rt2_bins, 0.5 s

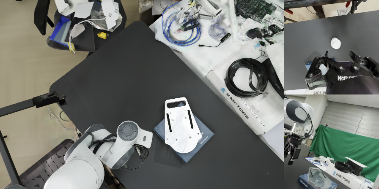R 394 85 149, 0 0 -100, 11 99 0, 88. Camera 352 -33 1354, 18 21 -96, 76 -65 0

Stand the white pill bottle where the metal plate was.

0 117 127 93 128 128 128 1
